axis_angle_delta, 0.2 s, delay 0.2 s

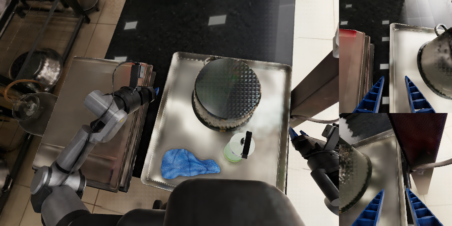R 345 -367 100, 77 8 -63, -18 -92 -34, 42. L 502 194 169, 63 -29 -72, -20 -96 20, 40. Camera 145 5 906, 32 14 -94, 4 -99 -14

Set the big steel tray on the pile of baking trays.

right position: 0.0 0.0 0.0; rotation: 0.28 0.05 0.96 0.1; gripper: 3.4
left position: 4.3 -3.5 -6.2; rotation: -0.64 -0.69 0.34 4.6; gripper: 3.6
